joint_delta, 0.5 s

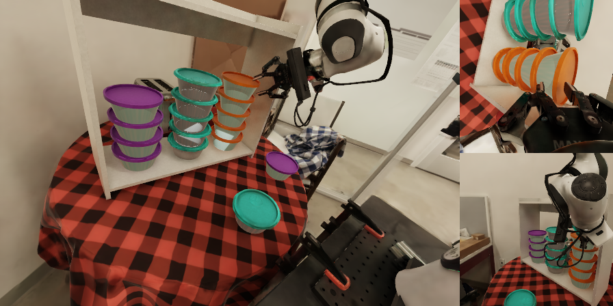R joints 0 17 -17 -127 109 146 -42, 637 -117 327, 75 30 -59, 55 21 80, 44. Camera 178 415 494, 57 -61 -56, -59 -77 24

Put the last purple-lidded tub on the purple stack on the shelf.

R491455485457465490504501
